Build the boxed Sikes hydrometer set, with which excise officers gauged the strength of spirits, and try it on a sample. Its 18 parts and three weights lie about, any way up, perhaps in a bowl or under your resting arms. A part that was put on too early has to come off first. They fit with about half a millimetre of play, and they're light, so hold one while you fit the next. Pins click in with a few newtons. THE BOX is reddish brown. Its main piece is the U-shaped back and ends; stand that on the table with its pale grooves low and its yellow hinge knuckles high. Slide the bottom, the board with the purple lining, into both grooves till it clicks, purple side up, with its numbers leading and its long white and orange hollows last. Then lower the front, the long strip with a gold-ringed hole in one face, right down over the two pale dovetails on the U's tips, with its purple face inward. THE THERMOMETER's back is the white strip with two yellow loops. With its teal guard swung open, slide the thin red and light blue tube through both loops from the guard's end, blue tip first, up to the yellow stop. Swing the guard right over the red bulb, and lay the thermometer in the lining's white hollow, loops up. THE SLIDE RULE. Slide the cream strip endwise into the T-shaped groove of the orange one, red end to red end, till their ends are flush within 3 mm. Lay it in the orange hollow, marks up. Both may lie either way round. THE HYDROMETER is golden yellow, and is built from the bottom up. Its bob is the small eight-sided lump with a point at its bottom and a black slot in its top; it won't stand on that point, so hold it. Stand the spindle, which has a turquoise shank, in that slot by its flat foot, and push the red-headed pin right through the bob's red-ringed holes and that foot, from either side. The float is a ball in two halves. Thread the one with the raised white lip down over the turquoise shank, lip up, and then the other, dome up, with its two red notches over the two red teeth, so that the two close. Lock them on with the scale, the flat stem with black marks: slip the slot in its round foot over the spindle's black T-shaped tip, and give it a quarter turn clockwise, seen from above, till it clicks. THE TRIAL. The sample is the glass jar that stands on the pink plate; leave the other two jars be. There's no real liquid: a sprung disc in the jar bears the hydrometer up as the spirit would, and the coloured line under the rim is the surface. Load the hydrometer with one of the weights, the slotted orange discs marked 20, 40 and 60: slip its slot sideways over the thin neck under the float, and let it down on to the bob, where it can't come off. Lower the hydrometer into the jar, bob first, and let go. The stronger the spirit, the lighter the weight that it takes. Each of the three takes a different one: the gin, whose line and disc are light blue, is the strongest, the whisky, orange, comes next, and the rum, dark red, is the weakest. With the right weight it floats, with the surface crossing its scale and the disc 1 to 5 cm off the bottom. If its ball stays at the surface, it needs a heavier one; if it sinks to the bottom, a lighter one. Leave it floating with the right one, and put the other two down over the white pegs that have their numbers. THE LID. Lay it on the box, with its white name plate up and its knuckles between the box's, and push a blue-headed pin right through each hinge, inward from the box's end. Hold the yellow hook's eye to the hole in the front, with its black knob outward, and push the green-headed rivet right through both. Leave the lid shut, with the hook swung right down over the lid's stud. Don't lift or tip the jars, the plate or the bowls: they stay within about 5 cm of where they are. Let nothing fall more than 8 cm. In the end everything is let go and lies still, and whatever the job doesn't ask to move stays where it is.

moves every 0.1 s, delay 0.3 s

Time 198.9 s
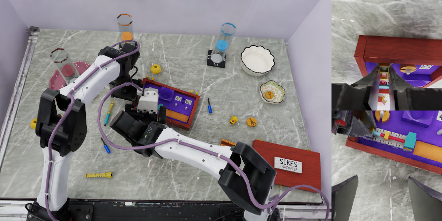C566 R492693329505563577600500494075 L486702349515599495528501596013

L500500500502501502490
L499498500502501503490
L499496500501501503490
L499496500501501503490
L499496500501501503490
L500496500
L500496500
L500496500
